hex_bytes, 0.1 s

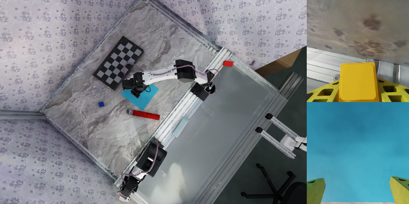R -85 1041 193, -3 100 -3, 63 4 78, 76. L -169 1061 -466, -29 67 -68, -92 0 40, 30. Camera 1087, 0 99 10, 100 0 0

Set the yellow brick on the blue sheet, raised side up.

6B979C7C282A82F65530F84F8136F17DA7DF810FFF
